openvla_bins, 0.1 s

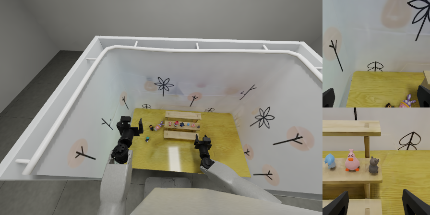R 298 214 853, 10 -66 74, 99 8 -7, 59. L -163 73 663, 5 -62 79, 100 3 -4, 89. Base. Head 0 58. Camera 988, -1 -54 -84

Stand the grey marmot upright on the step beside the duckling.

done
